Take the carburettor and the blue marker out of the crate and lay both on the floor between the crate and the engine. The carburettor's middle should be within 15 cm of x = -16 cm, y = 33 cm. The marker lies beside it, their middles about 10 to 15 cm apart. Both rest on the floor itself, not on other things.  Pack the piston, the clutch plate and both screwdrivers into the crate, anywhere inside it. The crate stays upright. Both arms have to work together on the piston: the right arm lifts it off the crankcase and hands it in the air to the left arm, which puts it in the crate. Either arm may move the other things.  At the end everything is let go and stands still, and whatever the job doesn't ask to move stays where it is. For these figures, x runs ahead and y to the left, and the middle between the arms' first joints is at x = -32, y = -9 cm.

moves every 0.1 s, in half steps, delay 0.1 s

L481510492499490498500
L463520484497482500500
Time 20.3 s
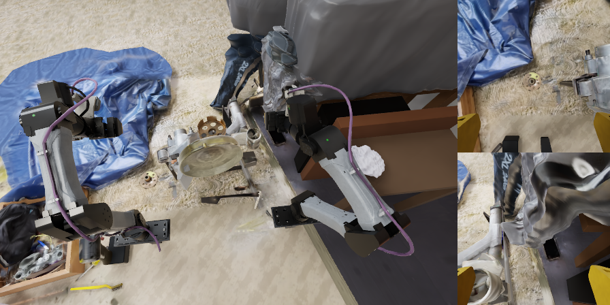C562 R541648369488554584599500514093 L388650351495590544600500510093

L443532474496470498500
L431534466497464497500
L427528461500460497500
L429524460502458499500
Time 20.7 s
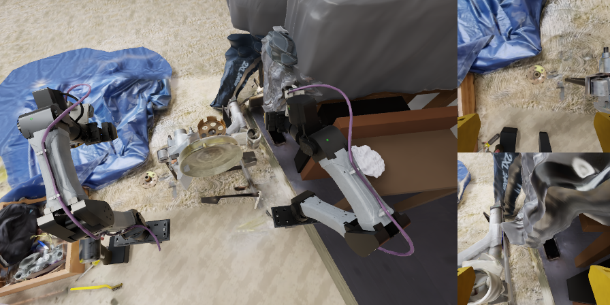C562 R541648369488554584599500514093 L380656347492592538597498523093

L430526459503458500500
L432528458503458500500
L429530455501458502500
L429528455501458502500
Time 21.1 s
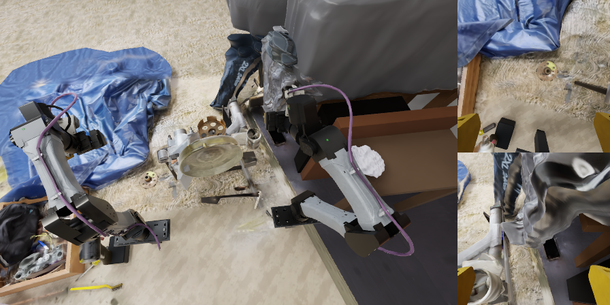C562 R541648369488554584599500514093 L369663341488593534590496543093

L431530453500458500500
L432530452500458500500
L434532451500458500495
L434536448499458498495
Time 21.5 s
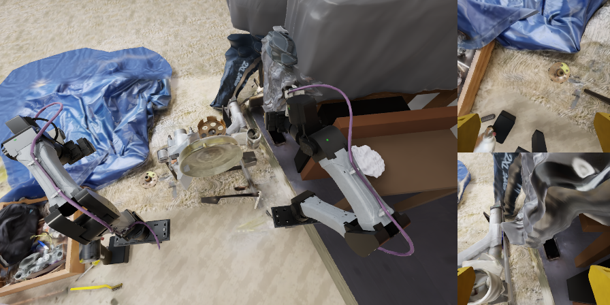C562 R541648369488554584599500514093 L359669333483594529579496561092

L434540448496458498500
L434544448495460497500
L434548448496460495500
L435548442496460495500
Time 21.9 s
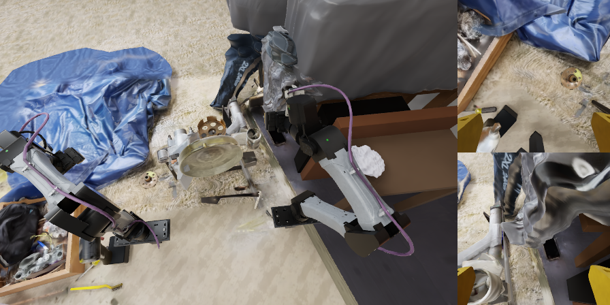C562 R541648369488554584599500514093 L349675325479595524565495576089

L436546441496460495500
L437546443496462495500
L437546443496462495500
L441548440495462494500
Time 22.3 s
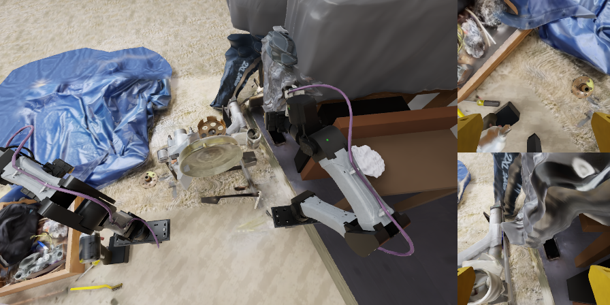C562 R541648369488554584599500514093 L340682316479596518549495587089

L441546437495462494500
L442548436495462494500
L444548435495464494495
L444546435495464494495
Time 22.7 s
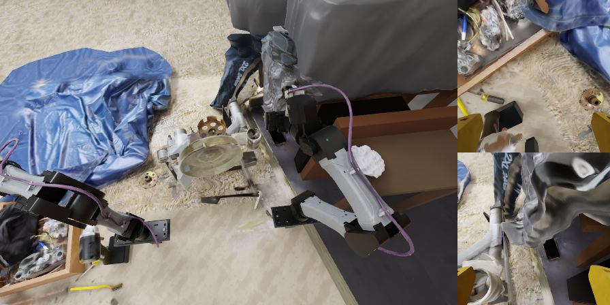C562 R541648369488554584599500514093 L331689306480597512532495594088

L444544435496466495500
L441538434496466495500
L436532434497466497500
L433528434496468498500
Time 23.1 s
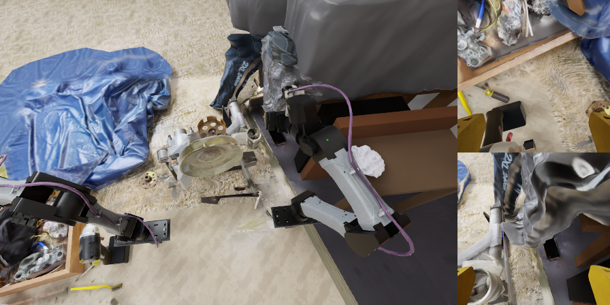C562 R541648369488554584599500514093 L324698297484598508516495599084

L433528434496468498500
L437528433497470497500
L439530431497470497500
L440530430496470495500
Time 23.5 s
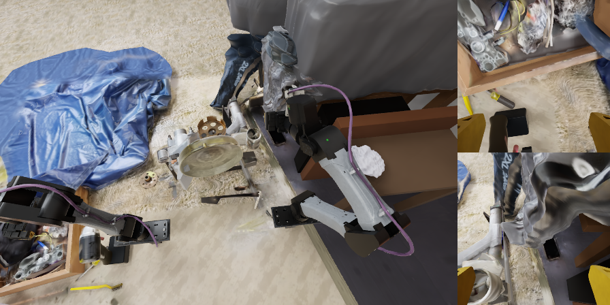C562 R541648369488554584599500514093 L315704287486599505502495600084

L445532429496470495500
L446534428496472495500
L454536424496472493495
L455538423496472493495
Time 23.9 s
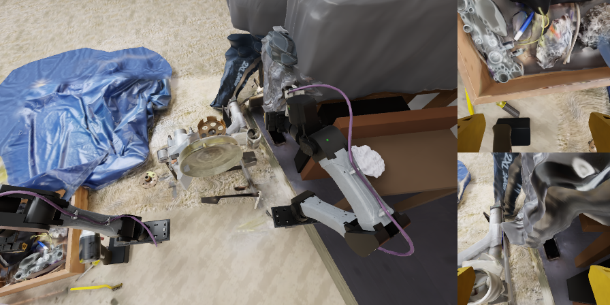C562 R541648369488554584599500514093 L307710277489599503489496599083

L461542424496472493500
L469546427497474490500
L483532447496480493500
L488532453496482493500
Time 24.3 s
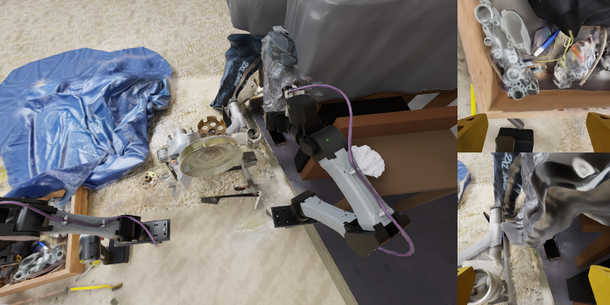C562 R541648369488554584599500514093 L299717267490600501477497597080

L491530458496484493500
L486534455498484494500
L493532459498486491500
L498528466498488494500
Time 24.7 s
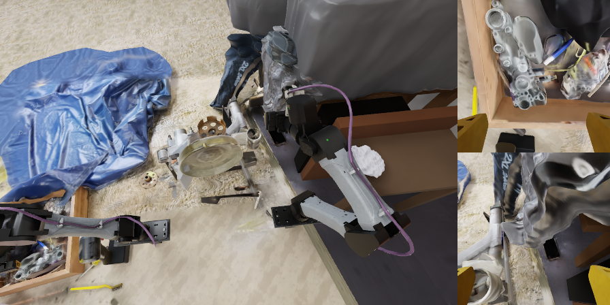C562 R541648369488554584599500514093 L297722262492600501471497596080

L497524474496490495500
L498524478496492495500
L498526478497492497500
L498526478497492497500
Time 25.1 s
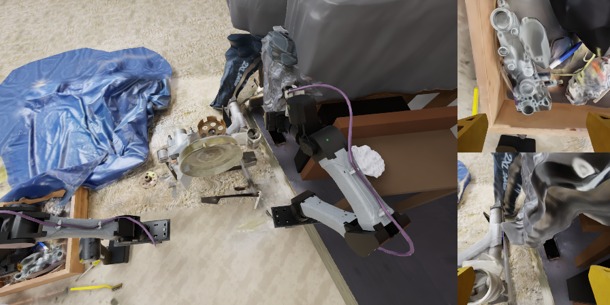C562 R541648369488554584599500514093 L297725260494600500469498595080

L498524476497492497500
L499526477499492496500
L501524479498492494500
L500518482499492496500
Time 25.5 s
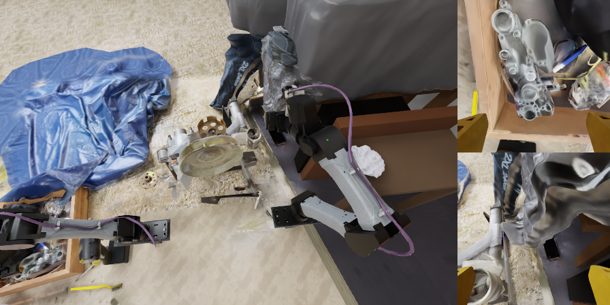C562 R541648369488554584599500514093 L296728259494600500468498595080

L499508486497494497500
L499504486496494498500
L499504486497494497500
L500504484497494497500
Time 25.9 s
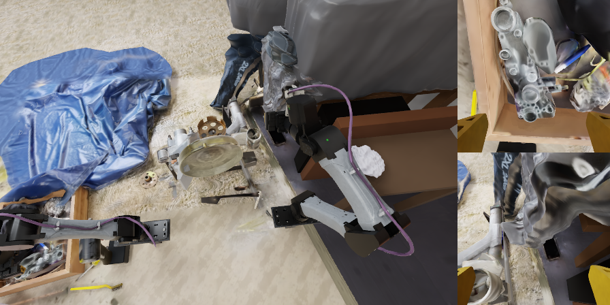C562 R541648369488554584599500514093 L296729259494600500468498595080

L503504487
L508506491
L505504496
L503502500
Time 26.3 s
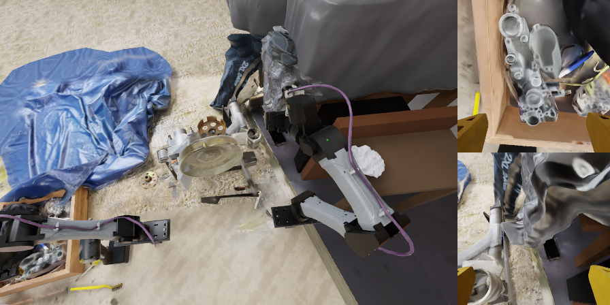C562 R541648369488554584599500514093 L295729257494600499465499594080

hold
L507500502
L507500502
L505500503
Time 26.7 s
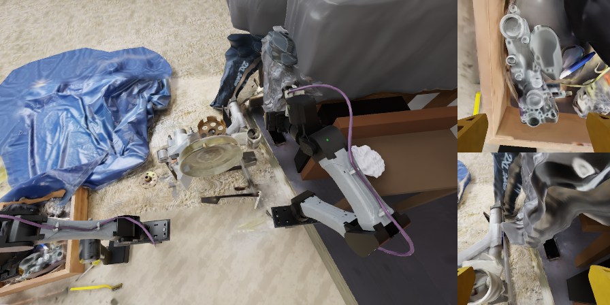C562 R541648369488554584599500514093 L295729256494600499465499594080

L504500502
hold
hold
hold
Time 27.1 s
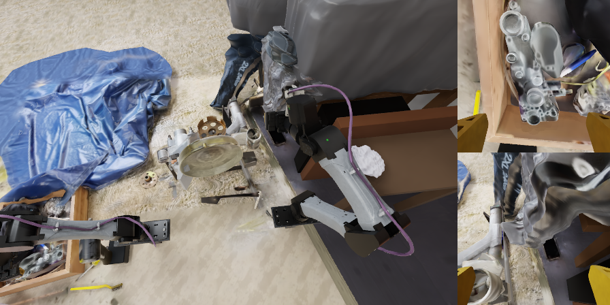C562 R541648369488554584599500514093 L296729257495600499465499594080

hold
L504518502495496494500
L507538502489490486500
L510560502482484478500
L517574504477482475500
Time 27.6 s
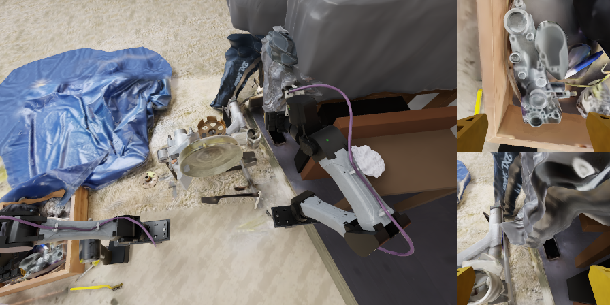C562 R541648369488554584599500514093 L296732255498600496462503593080

L516572510479486478500
L515564509480488482500
L507552502484490490500
L503544497488494495500
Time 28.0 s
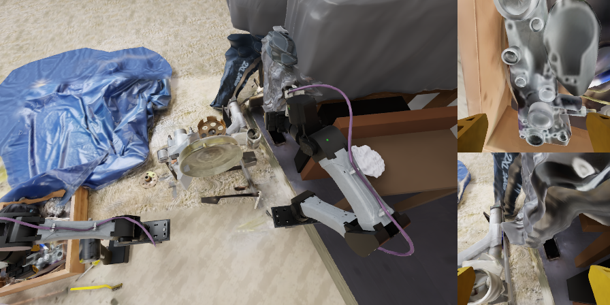C562 R541648369488554584599500514093 L299744257511599488457515589080

L500540500492496499500
L493538504494498502500
L488540505
L489542506
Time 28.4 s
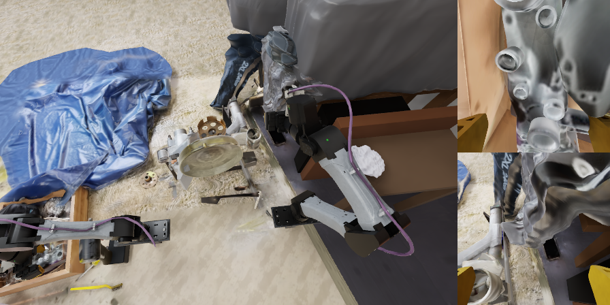C562 R541648369488554584599500514093 L300750256514598486455519587080

L489530512506502508500
L484518515513502513500
L484512521521502516500
L489512527528504518500
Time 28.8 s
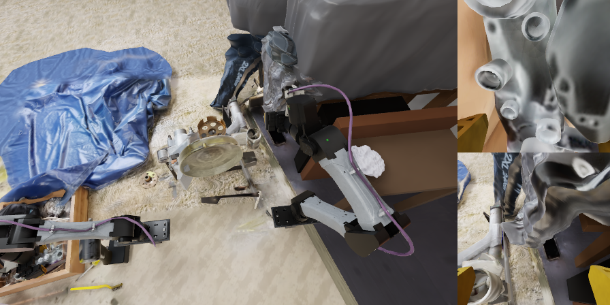C562 R541648369488554584599500514093 L299754256512598487454517587080

L491510520528504518500
L489508515527504517500
L489502512519504513500
L489500509512504511500
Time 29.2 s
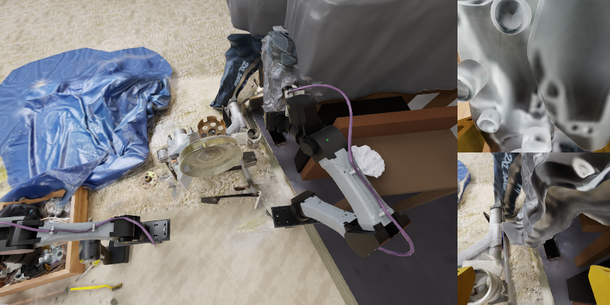C562 R541648369488554584599500514093 L299757259507600498453505588079

L491498508508504509500
L495498507506504508500
L495498507506504508500
L495498507506504508500
L495498507506504508460
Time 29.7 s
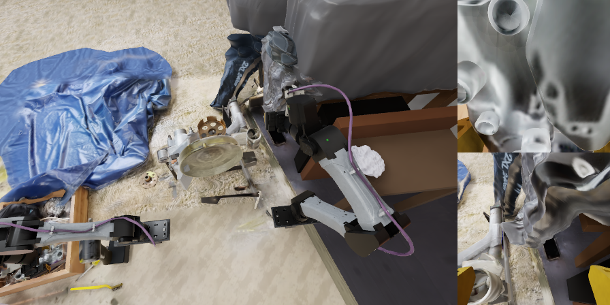C562 R541648369488554584599500514093 L299757259506600499453504588079

L495498507506504508460
L487496519509504508460
L484496518505504506460
L486496517505502506460
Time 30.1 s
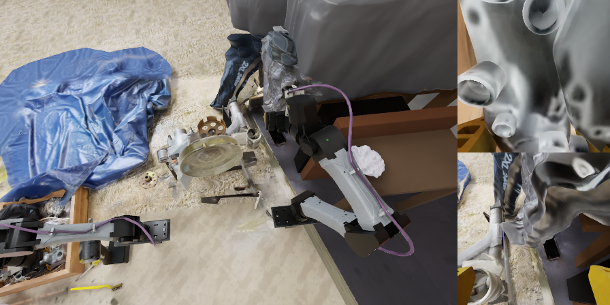C562 R541648369488554584599500514093 L300757257506600499453504588059

L486496517505502506460
L486480517505502506490
L486466517505502506490
L487444516505502506490
L487422516505502506490
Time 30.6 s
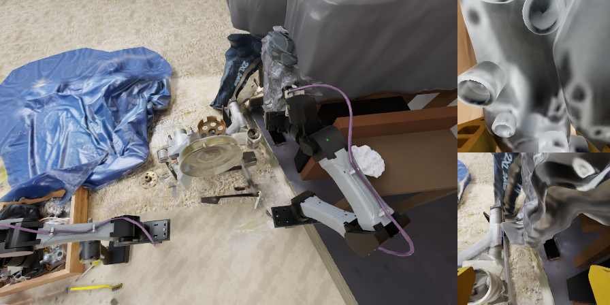C562 R541648369488554584599500514093 L300757257506600500453503588059

L486400514504502505490
L487380503
L493368488494500502490
L494364477490498500490
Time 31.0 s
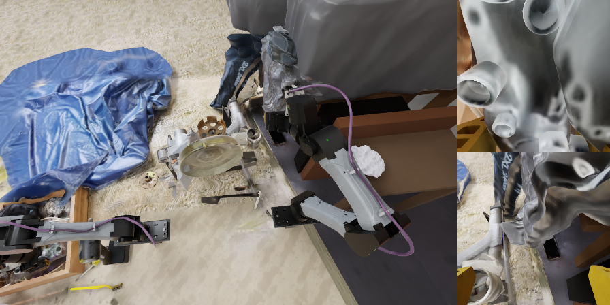C562 R541648369488554584599500514093 L299753262504600506455496589059

L493382472488498502490
L492404471488498502490
L496422473488498502490
L498430473489498499490
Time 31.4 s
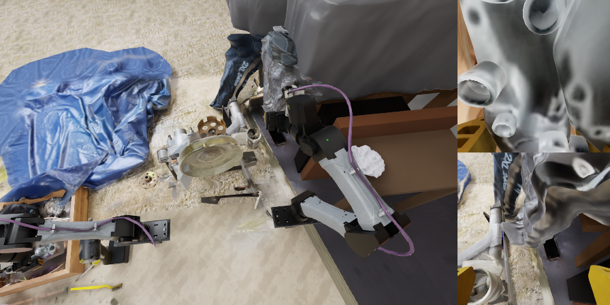C562 R541648369488554584599500514093 L298746262503600507455495589059

L496430473488498502490
L494430471488498502490
L494436474488498502490
L496448480490498500490
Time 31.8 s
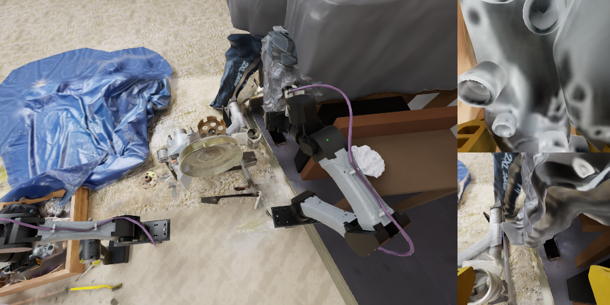C562 R541648369488554584599500514093 L297742262503600506455496589059

L504474483492498499490
L514500489495498494490
L518514493498498491490
L515518496499498493490
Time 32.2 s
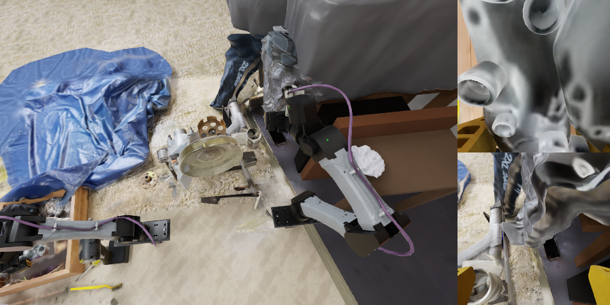C562 R541648369488554584599500514093 L296735260501600502455498589059

L507516496
L503516497
L504516499
L503516500
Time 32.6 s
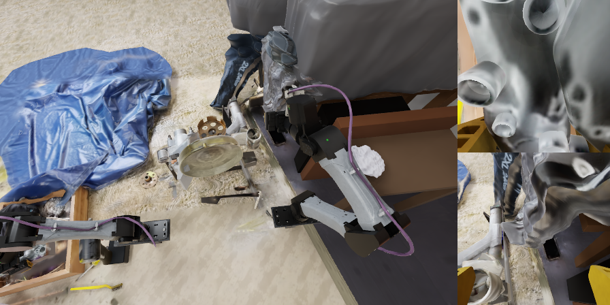C562 R541648369488554584599500514093 L297735260502600502455499589059

L501516502
L501516502
L501516502
L504494507
L505472512500502500490
L510452531500504503490
L514436548499508506490
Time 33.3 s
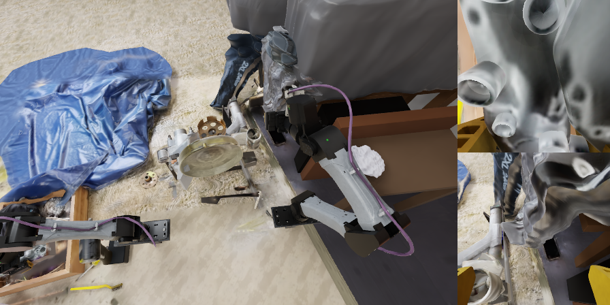C562 R541648369488554584599500514093 L297735260503600502455499589059

L522422568499510508490
L517406584500512516490
L513400588501514520490
L510406585499512521490
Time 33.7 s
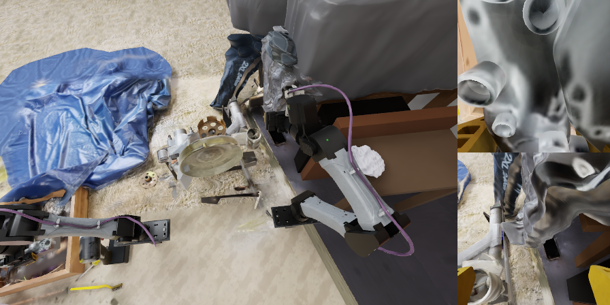C562 R541648369488554584599500514093 L303730268504600502460500592059

L512416581501510523490
L516426580502510522490
L523428579502510522490
L523428579502510522490
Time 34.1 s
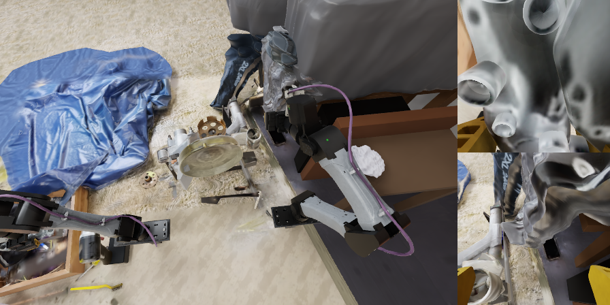C562 R541648369488554584599500514093 L307722280500600501467499594059

L525428578503512523490
L525430578505512522490
L531436576505512522490
L534440576506512521490
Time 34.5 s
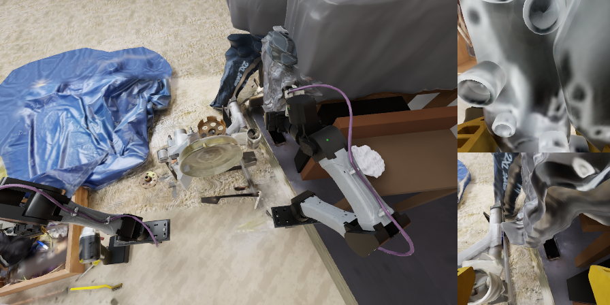C562 R541648369488554584599500514093 L314715290496600502474497597059

L540444574506512521490
L542446574508512519490
L545450571508512519490
L547454570510512518490
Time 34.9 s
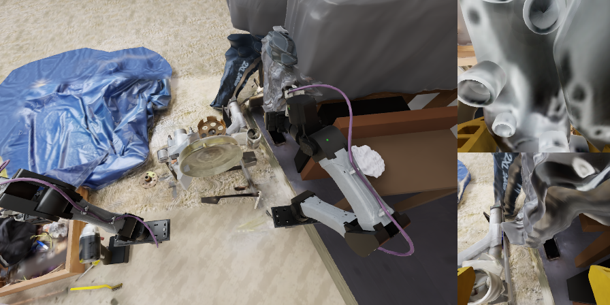C562 R541648369488554584599500514093 L323711300493600503482496598059

L550462568510512518490
L553468565511512517490
L556476562510512515490
L559482560511512514490
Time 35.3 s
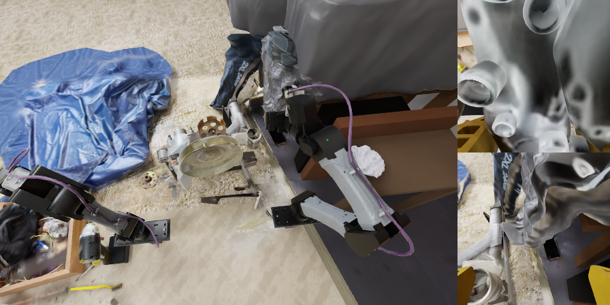C562 R541648369488554584599500514093 L334708309491600505491495599059

L560492554510512512490
L560500551512512511490
L560510544510512510490
L558516543509510508490
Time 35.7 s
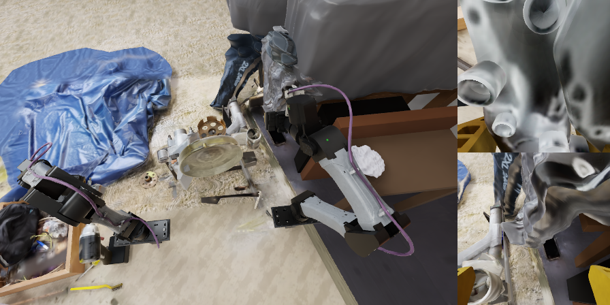C562 R541648369488554584599500514093 L346710315492600506499494600059

L556524537509510508490
L553532534509510505490
L548540528509508505490
L546544527508508504490
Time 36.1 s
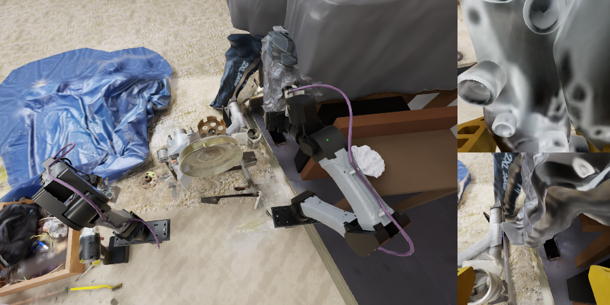C562 R541648369488554584599500514093 L358716317496600505506495600059

L542550525508506504490
L539554525507506502490
L535560521504506502490
L535568518503506500490
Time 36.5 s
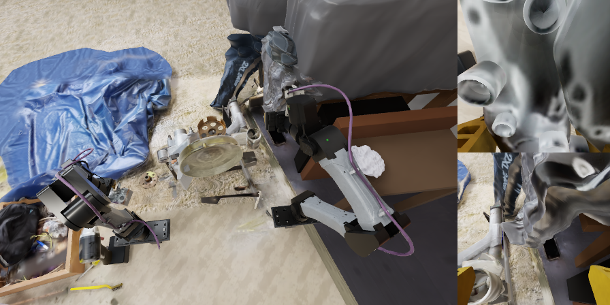C562 R541648369488554584599500514093 L367725318498600504511497599059

L534576513500504497490
L532578510500504497490
L524578511502502499490
L522578511503502500490
